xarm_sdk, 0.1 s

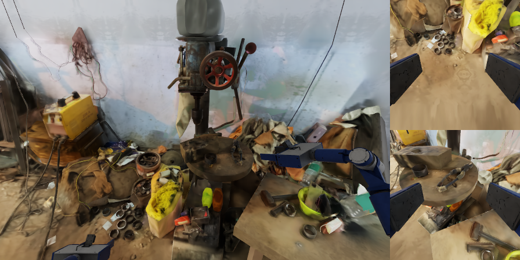R 765 -321 121, 74 48 -48, 55 -84 0, 86. L 561 390 -187, 73 1 -69, 1 -100 -1, 86. Base. Camera 110 0 583, 88 0 -47, 0 -100 0
right.set_servo_cartesian([764.5, -320.8, 121.4, 179.8, -61.4, 33.3])
right.set_gripper_position(850)
left.set_servo_cartesian([560.7, 389.5, -186.8, -179.3, -46.5, 0.1])
left.set_gripper_position(850)
base.move(0.0, 0.0, 0.0)

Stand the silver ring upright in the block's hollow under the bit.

right.set_servo_cartesian([764.5, -320.9, 121.2, 179.8, -61.3, 33.4])
left.set_servo_cartesian([560.8, 389.7, -186.6, -179.2, -46.6, 0.0])
base.move(10.2, 1.1, 0.0)
